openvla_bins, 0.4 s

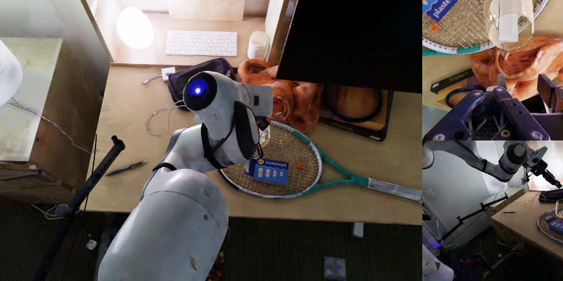R 129 -79 840, 44 3 90, -61 -73 32, 42. Camera 967, 0 -40 -92

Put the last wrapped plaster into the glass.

done
